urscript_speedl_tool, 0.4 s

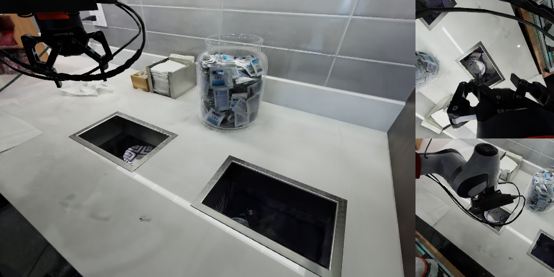R -284 180 443, 0 100 -3, -92 -1 -40, 88. Camera 381, -1 61 79, 100 1 0

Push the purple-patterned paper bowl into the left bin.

speedl(in_tool([0.001, 0.000, -0.001, 0.00, 0.00, 0.00]), a=5)
rq_move(1)
